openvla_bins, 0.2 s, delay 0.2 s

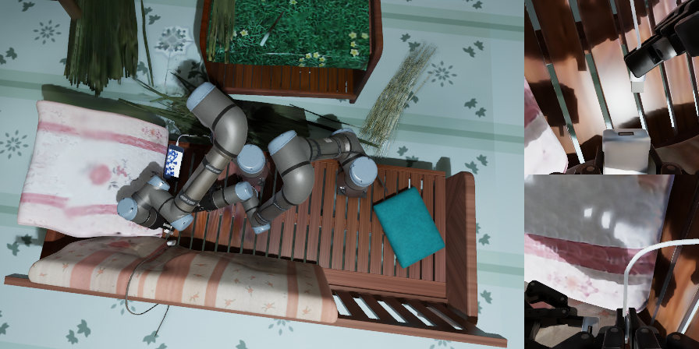R -344 164 1654, -90 33 29, 35 15 93, 7. L -397 225 1616, 27 35 90, 89 28 -37, 38. Camera 1750, 0 -25 -97

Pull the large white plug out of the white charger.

128 128 128 128 128 128 0 128 128 127 128 128 128 0
